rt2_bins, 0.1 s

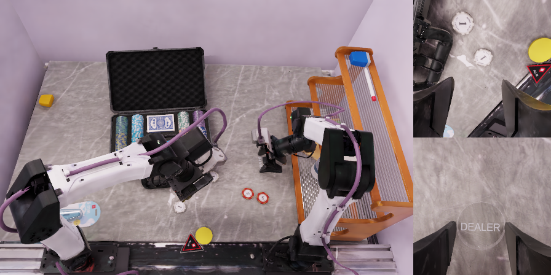R 307 -229 23, 1 72 -70, 100 1 3, 56. L 173 19 126, 17 -32 -93, -86 -51 2, 57. Camera -166 1 953, 52 -5 -86, -1 -100 5

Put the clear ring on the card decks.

0 128 128 128 128 128 128 130 121 123 128 128 129 129 66
